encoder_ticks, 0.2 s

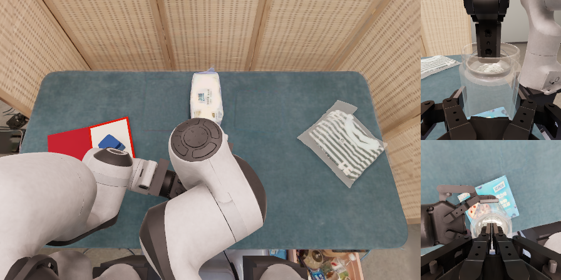R joints 16 -33 25 -154 15 121 -1, 264 -16 246, -3 -3 -100, -26 -97 4, 2. L joints -87 8 78 -160 -83 95 117, 261 -19 173, -23 -94 -26, -97 24 0, 64. Camera 157 -23 868, 36 -1 -93, 0 -100 1
2231,1675,2335,291,2223,3421,2034,2,1058,2134,2936,231,1100,3134,3379,64

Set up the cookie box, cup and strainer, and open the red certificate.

2242,1652,2332,257,2239,3459,2026,0,1056,2137,2935,229,1102,3137,3377,24
